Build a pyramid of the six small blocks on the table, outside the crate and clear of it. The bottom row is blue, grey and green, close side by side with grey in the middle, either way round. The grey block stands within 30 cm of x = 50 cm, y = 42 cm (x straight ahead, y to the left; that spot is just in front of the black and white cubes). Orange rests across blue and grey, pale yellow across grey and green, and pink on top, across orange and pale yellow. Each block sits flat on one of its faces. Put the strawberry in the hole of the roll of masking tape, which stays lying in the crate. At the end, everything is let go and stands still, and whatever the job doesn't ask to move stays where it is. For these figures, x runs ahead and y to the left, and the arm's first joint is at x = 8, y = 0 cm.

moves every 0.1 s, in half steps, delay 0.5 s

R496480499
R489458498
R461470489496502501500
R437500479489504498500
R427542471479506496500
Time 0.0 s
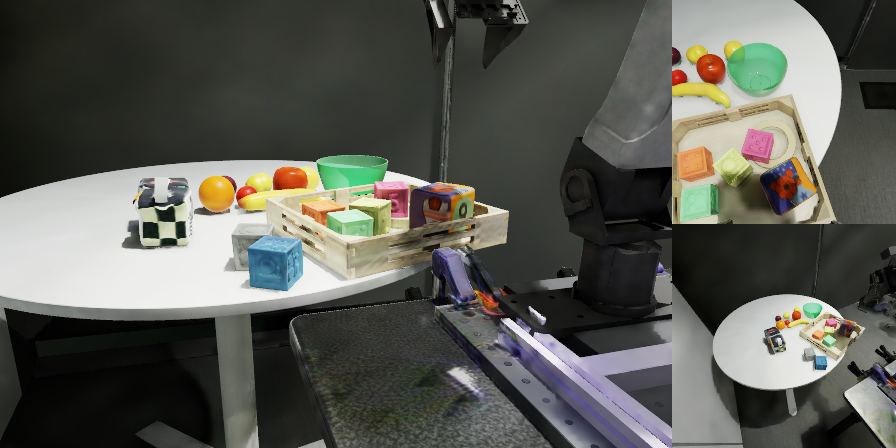C517 R540503445482568571597499526074

R433566470472514493500
R442566474472520493500
R443560476474522493500
R466542484480520493500
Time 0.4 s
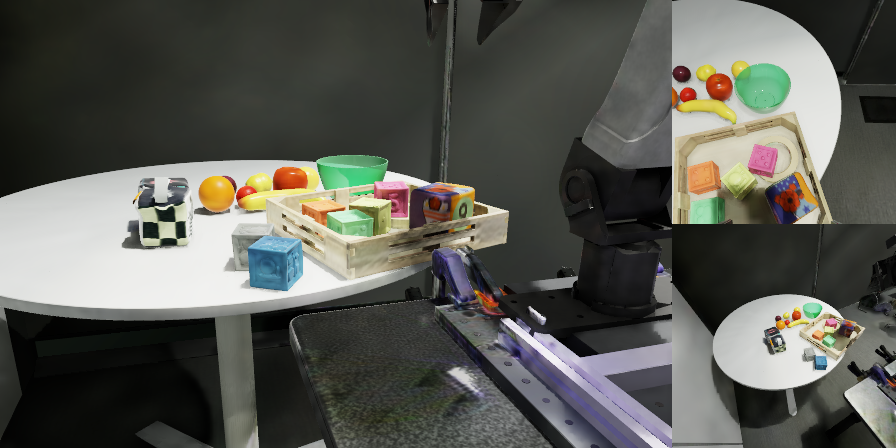C517 R534494445478563575596499528074

R467544486482520493500
R462550483480520493500
R447560479478520494500
R460550481482514493500
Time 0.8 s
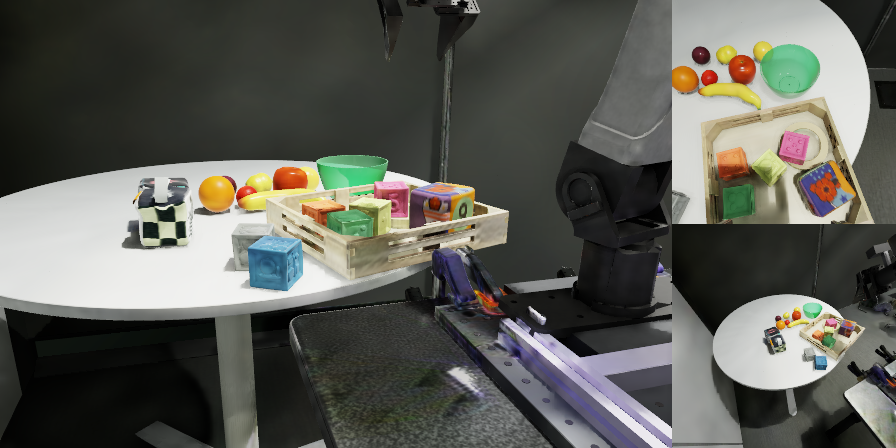C517 R522502442480571568596500528074

R464552480482516493500
R462550481482516493500
R446558482480518493500
R436568475477516494500
